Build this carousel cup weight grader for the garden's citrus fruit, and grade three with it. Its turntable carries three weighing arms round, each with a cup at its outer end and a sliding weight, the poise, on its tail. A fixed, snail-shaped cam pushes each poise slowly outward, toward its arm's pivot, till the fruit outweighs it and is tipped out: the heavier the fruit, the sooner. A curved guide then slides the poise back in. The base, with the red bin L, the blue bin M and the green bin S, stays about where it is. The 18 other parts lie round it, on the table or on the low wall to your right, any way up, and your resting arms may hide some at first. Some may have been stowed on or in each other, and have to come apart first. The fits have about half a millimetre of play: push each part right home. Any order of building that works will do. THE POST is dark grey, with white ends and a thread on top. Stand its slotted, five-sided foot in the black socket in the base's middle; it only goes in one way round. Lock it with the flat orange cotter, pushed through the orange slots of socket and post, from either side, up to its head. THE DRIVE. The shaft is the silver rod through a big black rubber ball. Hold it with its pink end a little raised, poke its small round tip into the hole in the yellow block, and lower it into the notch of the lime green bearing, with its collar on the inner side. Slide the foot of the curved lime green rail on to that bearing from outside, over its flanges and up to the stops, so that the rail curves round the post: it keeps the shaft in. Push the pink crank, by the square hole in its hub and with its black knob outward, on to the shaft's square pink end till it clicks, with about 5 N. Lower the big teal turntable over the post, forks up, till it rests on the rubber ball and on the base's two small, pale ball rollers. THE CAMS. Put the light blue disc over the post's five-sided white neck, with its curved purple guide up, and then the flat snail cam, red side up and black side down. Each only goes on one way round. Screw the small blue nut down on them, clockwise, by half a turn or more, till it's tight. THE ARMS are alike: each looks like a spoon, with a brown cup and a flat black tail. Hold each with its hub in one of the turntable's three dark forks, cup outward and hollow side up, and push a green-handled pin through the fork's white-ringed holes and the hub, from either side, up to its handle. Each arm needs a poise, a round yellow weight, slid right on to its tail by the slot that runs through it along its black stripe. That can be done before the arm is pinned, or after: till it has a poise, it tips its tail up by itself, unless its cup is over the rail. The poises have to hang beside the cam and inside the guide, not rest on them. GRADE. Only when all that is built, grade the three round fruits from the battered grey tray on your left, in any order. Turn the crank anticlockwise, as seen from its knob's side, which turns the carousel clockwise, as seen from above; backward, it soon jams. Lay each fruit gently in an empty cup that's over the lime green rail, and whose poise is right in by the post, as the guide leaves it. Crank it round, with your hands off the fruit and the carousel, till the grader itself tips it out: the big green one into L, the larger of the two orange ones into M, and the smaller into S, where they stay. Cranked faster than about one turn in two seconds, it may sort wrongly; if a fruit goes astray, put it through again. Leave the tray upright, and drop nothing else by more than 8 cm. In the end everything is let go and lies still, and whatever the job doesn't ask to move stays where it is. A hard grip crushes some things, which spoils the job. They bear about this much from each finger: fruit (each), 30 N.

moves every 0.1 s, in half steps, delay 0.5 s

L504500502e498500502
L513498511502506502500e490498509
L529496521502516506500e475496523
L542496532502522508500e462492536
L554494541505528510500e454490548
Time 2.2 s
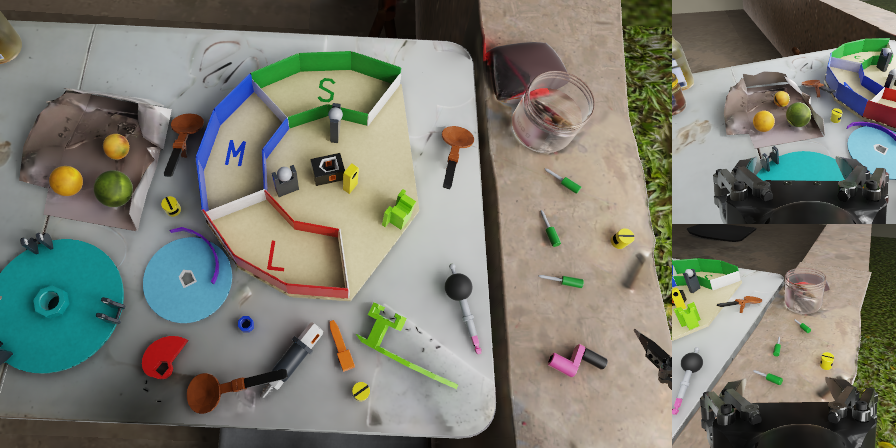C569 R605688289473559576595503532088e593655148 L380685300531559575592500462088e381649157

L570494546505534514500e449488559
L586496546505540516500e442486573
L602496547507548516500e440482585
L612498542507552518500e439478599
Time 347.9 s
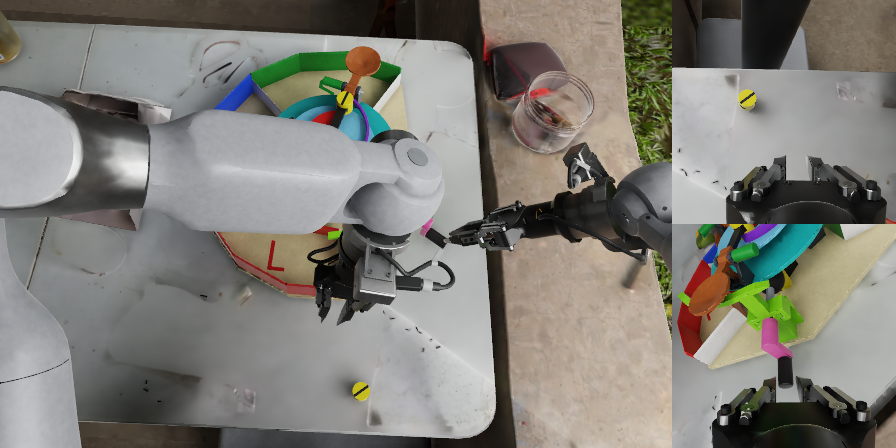C569 R543717327426567508552550570021e623622247 L497707290476593474403478510022e434597299

L526504469499530486500e504538506
L511500485498510494500e500516502
L504500494
hold
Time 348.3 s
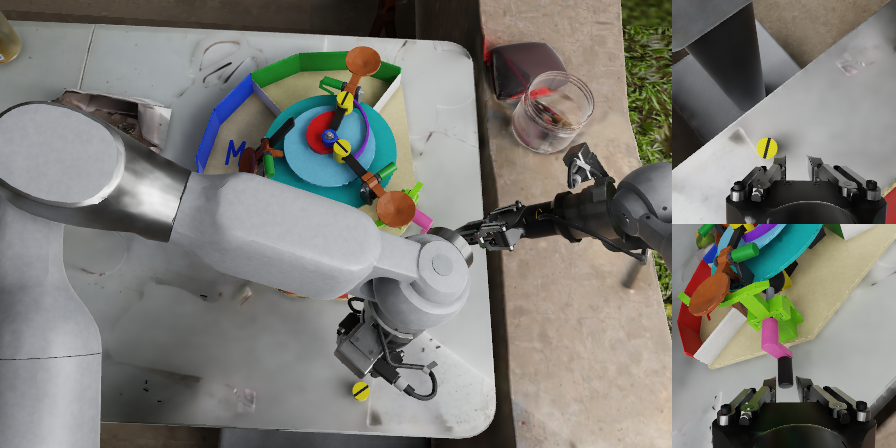C569 R543717327426567508552550570021e623622247 L504717276477596484425493566022e437615306

hold
hold
L500510496498500502518
L498518496498502506518
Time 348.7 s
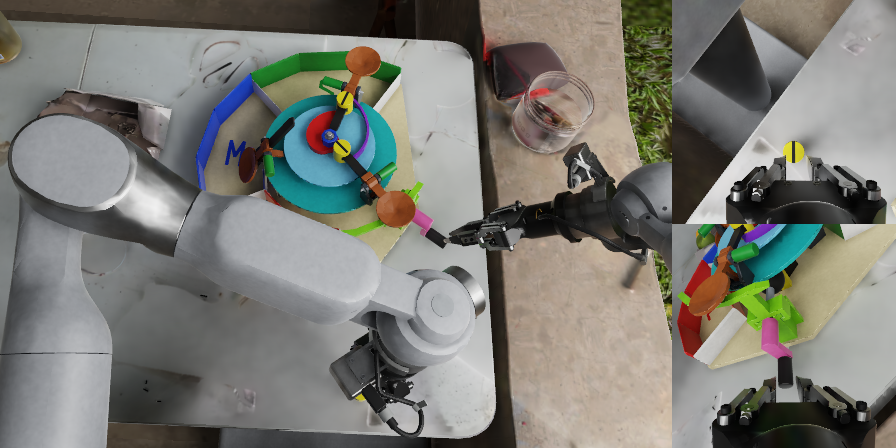C569 R543717327426567508552550570021e623622247 L509719269484598488443500582022e438624307

L496516496498502506512e526460493
L496512498e520450493
L492510510
L494514506
L496512500e506484496
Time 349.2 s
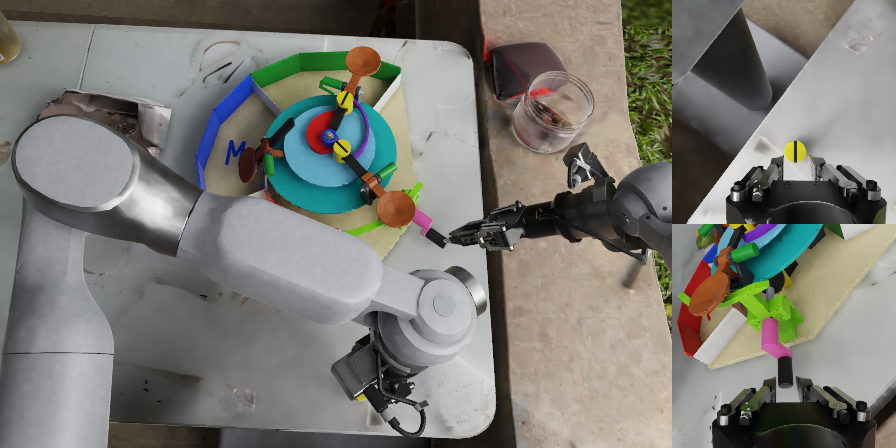C569 R543717327426567508552550570021e623622247 L509720269483598487443501582032e439623307

L496512498e506482496
L494512506
L494512502
L496506500
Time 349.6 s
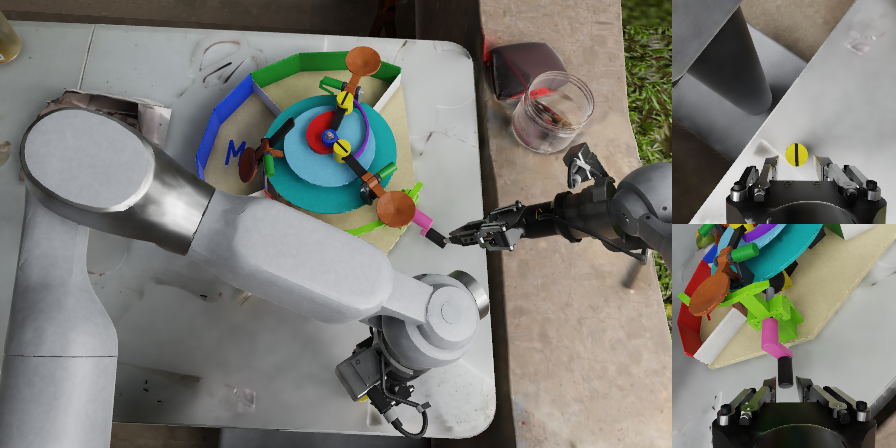C569 R543717327426567508552550570021e623622247 L509722268481597487443501582039e442619306

L496504500
hold
hold
hold
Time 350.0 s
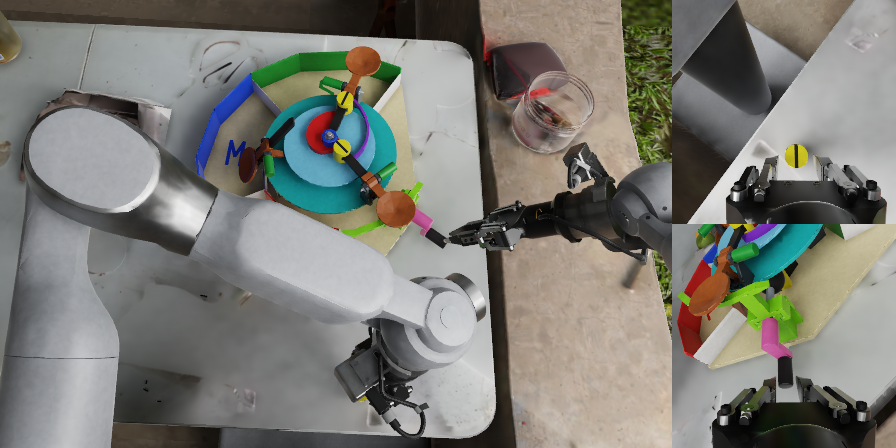C569 R543717327426567508552550570021e623622247 L509724268481597487443500582039e443617306

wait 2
L498500500500500500461
L500500500500500500461
L500500500500498500474
L500500500500498500475
L500500500500500500475
L500500500500500500475
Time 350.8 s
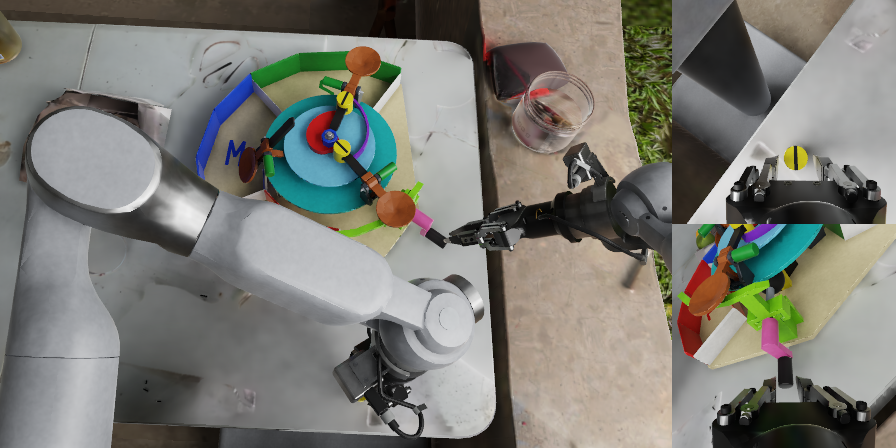C569 R543717327426567508552550570021e623622247 L508725268481597487444500583033e443618306

hold
hold
hold
hold
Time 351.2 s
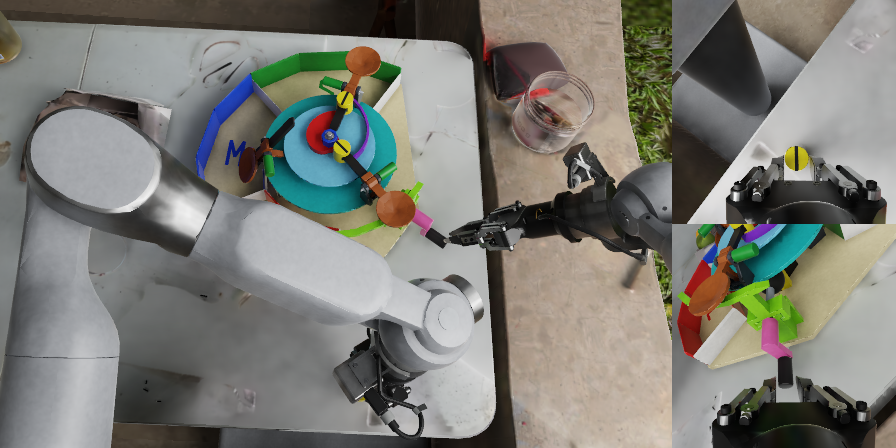C569 R543717327426567508552550570021e623622247 L508725268481597487443500582026e443617306

L500466500
L500432500
L506414506
L506416506
L504416506e492418470
L504416506e490414465
L504448506
L506482506
L502496502
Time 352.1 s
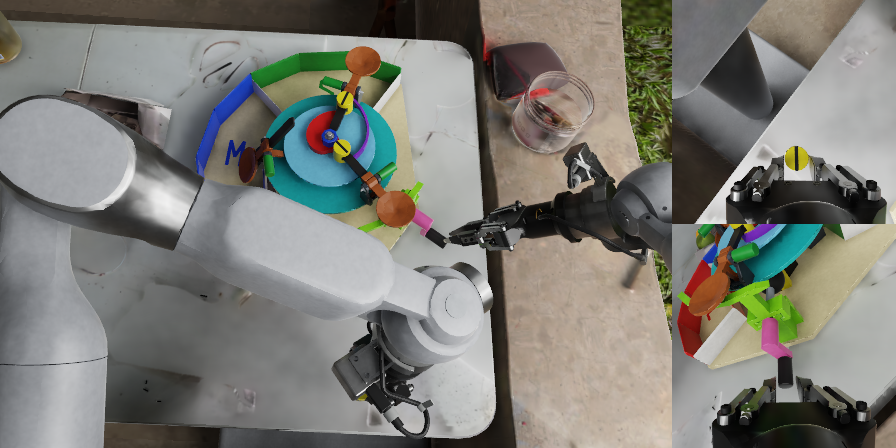C569 R543717327426567508552550570021e623622247 L508713268480597486443501582026e441608304

hold
hold
hold
hold
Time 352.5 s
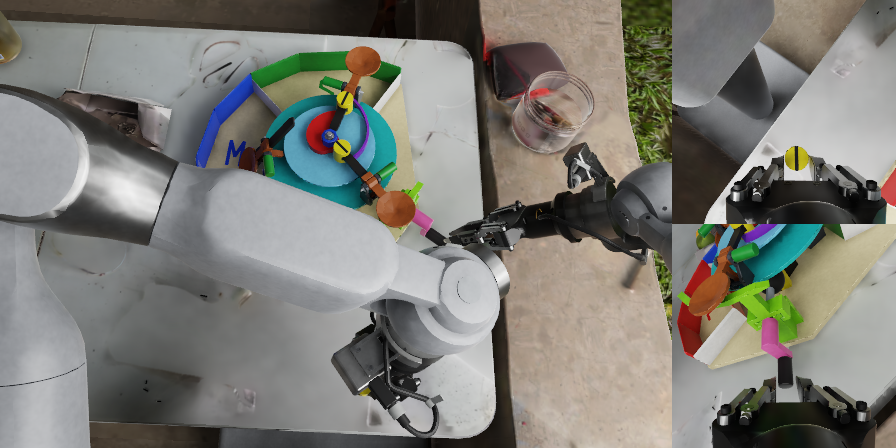C569 R543717327426567508552550570021e623622247 L508700268481597486443500582026e440596299

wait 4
L498500498498498500490e498500500
L494500496492488502490e490500499
L488500491484474503490e476498499
L486498493478460503490e464498496
L488492493474450503490e454496496
L496486498468440502490e446496493
L508480508462430500490e440498491
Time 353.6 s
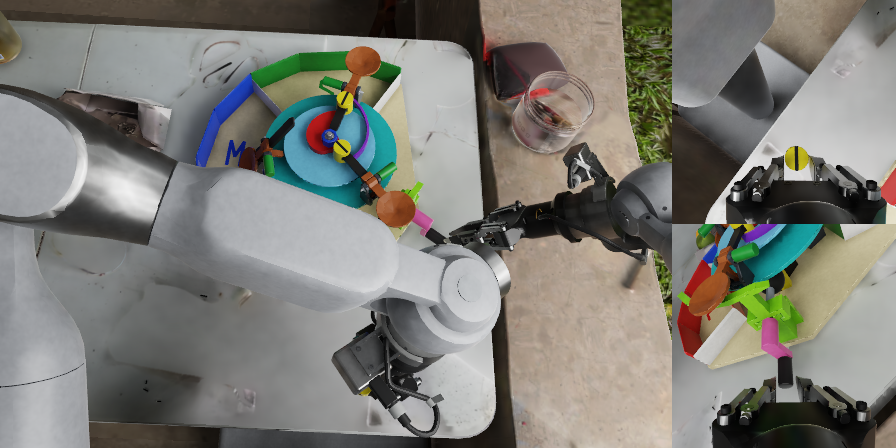C569 R543717327426567508552550570021e623622247 L508700268481597485442501581026e439596299

L519474527460422498490e433498487
L528466549460416496490e429500484
L534460576460412494490e427502480
L535456608460408490490e425504476
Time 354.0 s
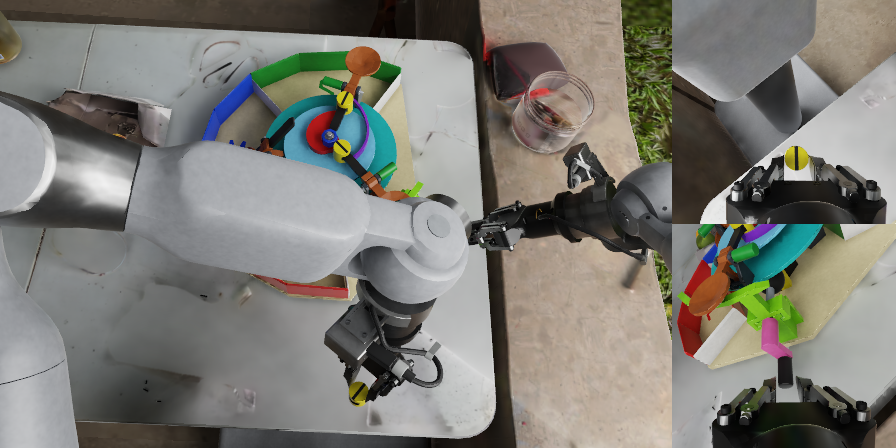C569 R543717327426567508552550570021e623622247 L506698264488592462420513559026e431595298

L525456637463406488490e425504472
L508460665463406488490e425506470
L485464683465406486490e430510468
L458470694469410486490e432510467
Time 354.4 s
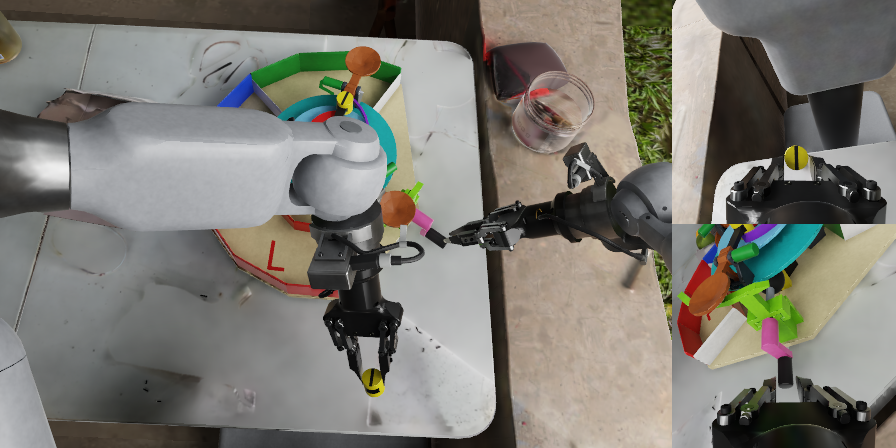C569 R543717327426567508552550570021e623622247 L512690270520576438403526500026e418595295

L432478691471416486490e438510467
L415486682473422487490e446512467
L402496663477430489490e451512470
L401500637481442489490e461510474
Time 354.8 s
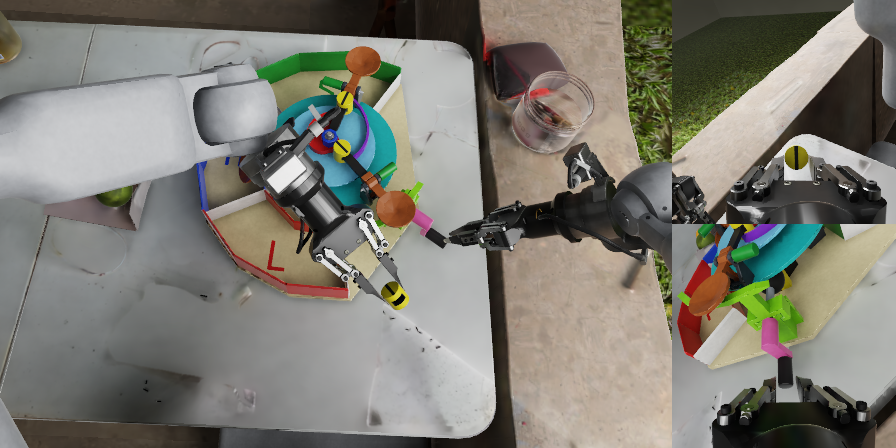C569 R543717327426567508552550570021e623622247 L518679299567554449430524433026e403596290

L408504608484454491490e469508478
L426508578490464495490e477506483
L454504544494478498490e485504489
L481502515496492498490e494502496
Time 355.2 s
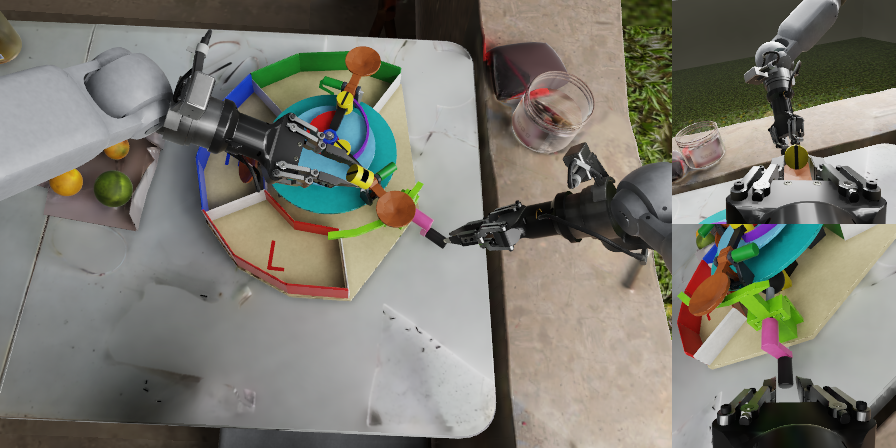C569 R543717327426567508552550570021e623622247 L505674337592537488483511402026e391598283

L496502504
L498504500
L498506500
L498506500
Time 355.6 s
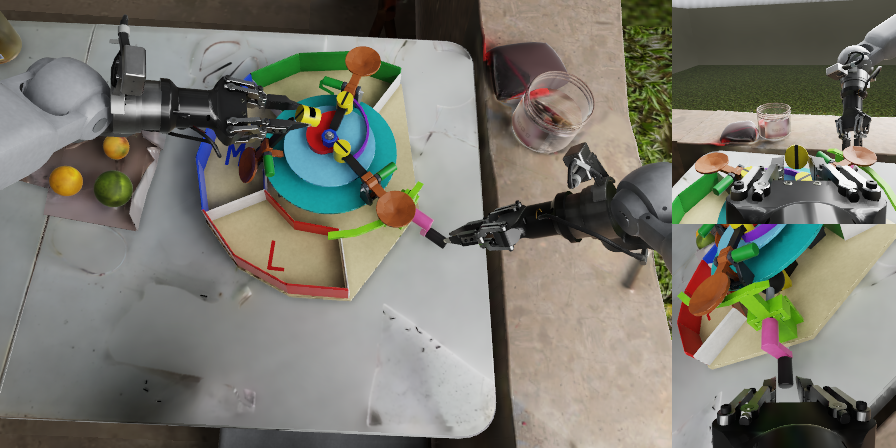C569 R543717327426567508552550570021e623622247 L490674356594532512512502401026e385600279

hold
hold
hold
hold
L498504500500502504490
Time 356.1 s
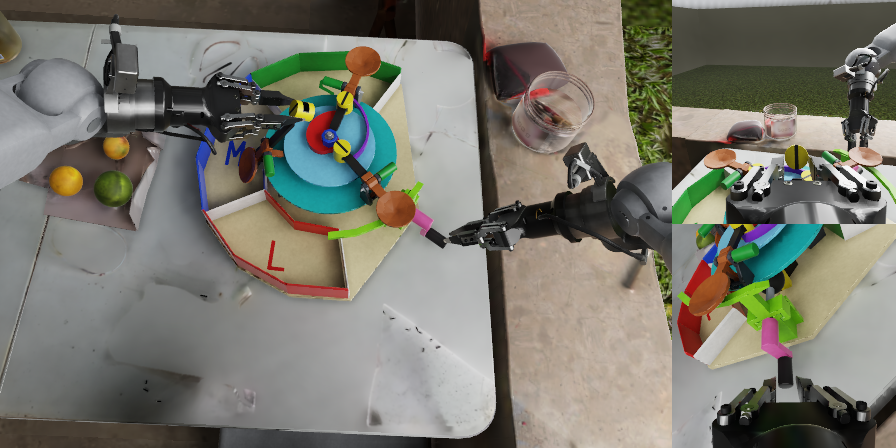C569 R543717327426567508552550570021e623622247 L487674358594531515516500401026e384600278

L496508498500502508490
L496506500499500510490
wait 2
L498504498
L496508498
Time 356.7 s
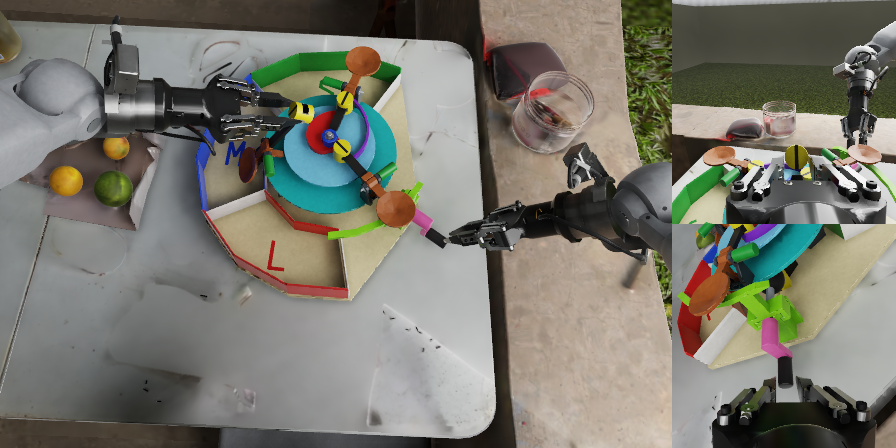C569 R543717327426567508552550570021e623622247 L487675358593533514515500401026e385600279

L494510498
L494508500
L492506500
L492508500
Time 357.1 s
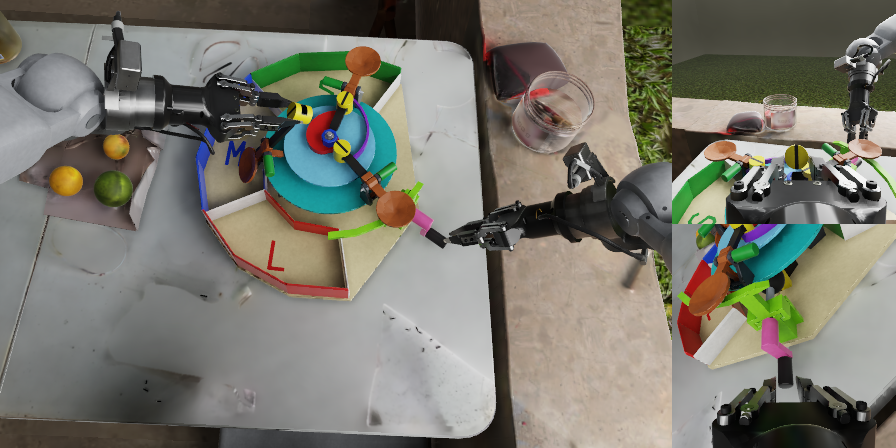C569 R543717327426567508552550570021e623622247 L487675358592536514516500401026e385598278

L490510499
L494508500
L494506500
L492508500
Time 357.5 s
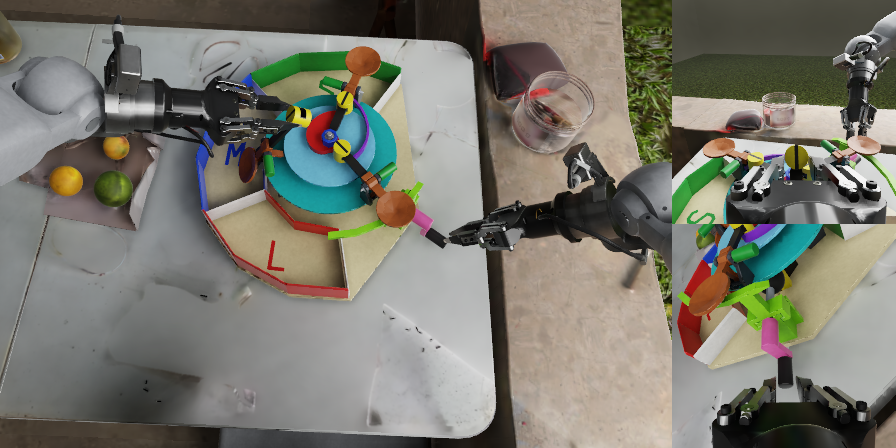C569 R543717327426567508552550570021e623622247 L486677358592536514515500401026e385599279

L490510499
L492508500
L494506500
L492508500
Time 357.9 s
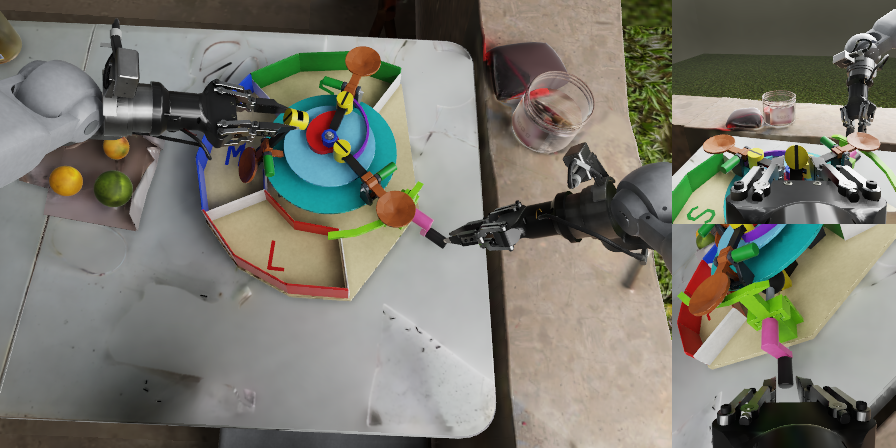C569 R543717327426567508552550570021e623622247 L485678358592536514515500401026e385599279

L490510499
L492508502
L494506502
L492508500
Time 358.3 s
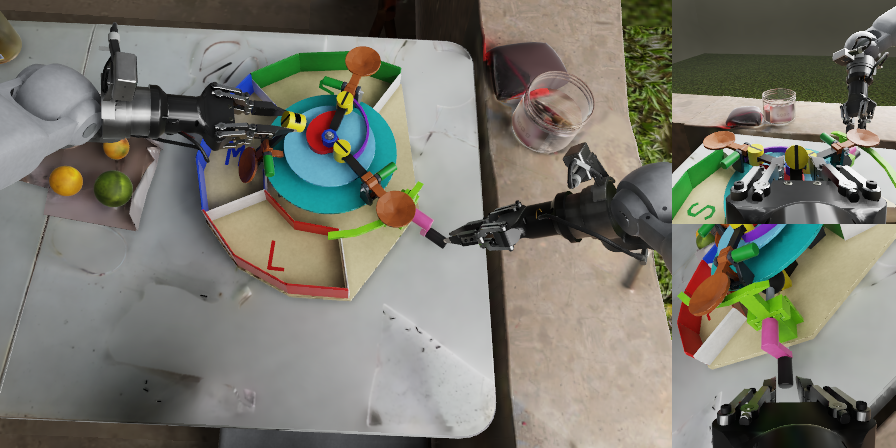C569 R543717327426567508552550570021e623622247 L484679357592536514515500401026e384600279

L492510498
L492508500
L494506500
L492508500
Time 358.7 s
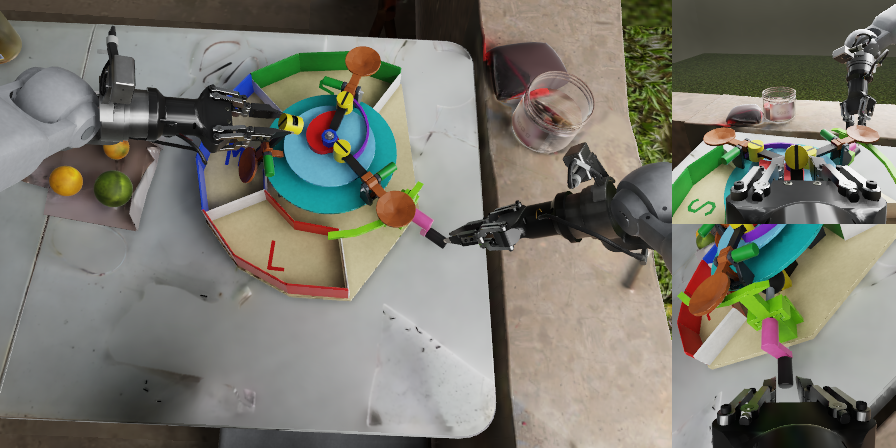C569 R543717327426567508552550570021e623622247 L483681357592536514515500401026e384601279

L490510499
L492508500
L494506500
L492508500
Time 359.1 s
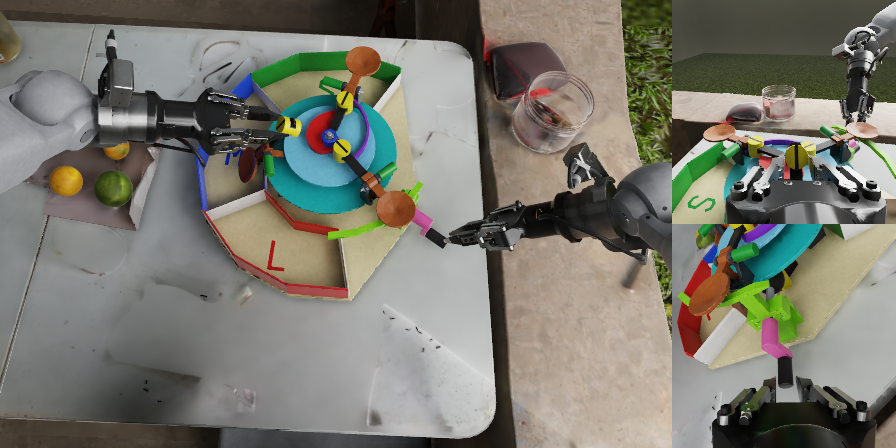C569 R543717327426567508552550570021e623622247 L482682357592536514515500401026e384601279

L490510499
L492508500
L494506500
L492508500
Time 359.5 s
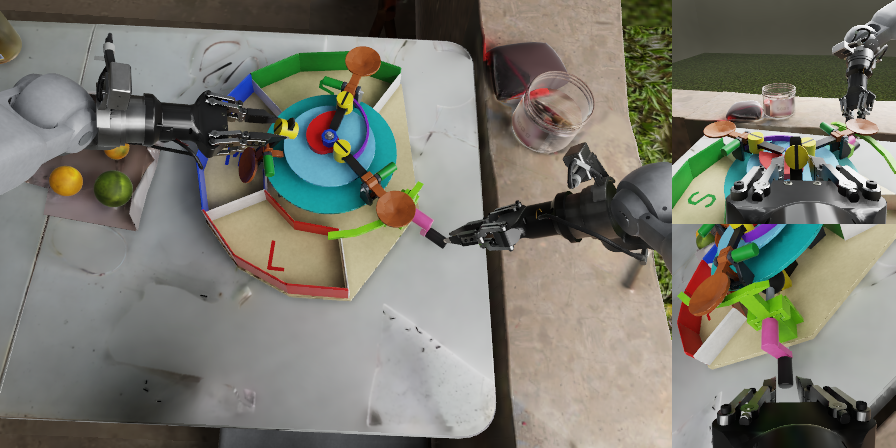C569 R543717327426567508552550570021e623622247 L481684357592536514515500401026e383602279

L492510500
L492508500
L494506500
L492508500
